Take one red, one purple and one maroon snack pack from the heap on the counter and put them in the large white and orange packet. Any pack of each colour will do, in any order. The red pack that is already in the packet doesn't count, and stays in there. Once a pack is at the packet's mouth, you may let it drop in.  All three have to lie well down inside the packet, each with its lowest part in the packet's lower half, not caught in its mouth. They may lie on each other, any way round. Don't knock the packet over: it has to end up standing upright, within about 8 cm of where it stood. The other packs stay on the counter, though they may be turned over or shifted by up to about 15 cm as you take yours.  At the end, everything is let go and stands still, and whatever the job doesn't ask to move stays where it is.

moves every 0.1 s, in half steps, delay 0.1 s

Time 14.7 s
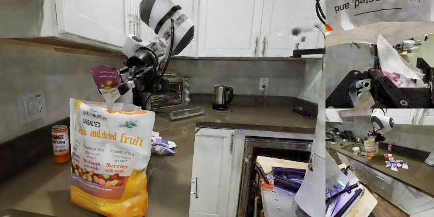C513 R471514363457541419587493451060e585422363

R468480507498504516490
R466480507498504516490
R464482506498504516490
R462486505498504516490
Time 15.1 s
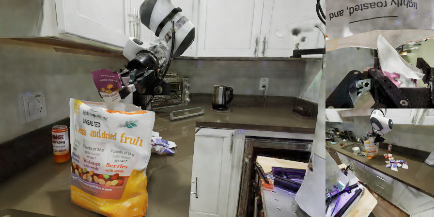C513 R471516362457541419587493450060e585422363

R461486507498504516490
R460482509498504516490
R460476511498504516490
R461472513498504516490
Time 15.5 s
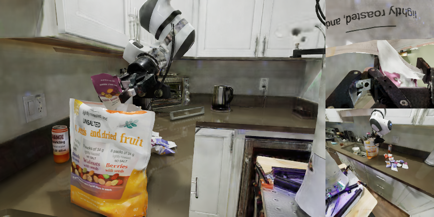C513 R471518361457541419587493451060e584422363

R461470513498504516490
R461468513498504516490
R465472513500504513490
R472480511499502508490
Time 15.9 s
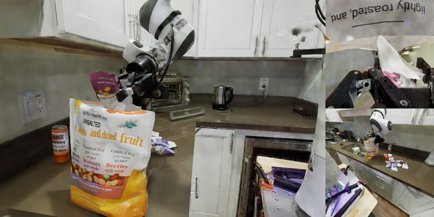C513 R469517362454539420586497449060e584423364

R482488508
R492496505
R497502503
hold
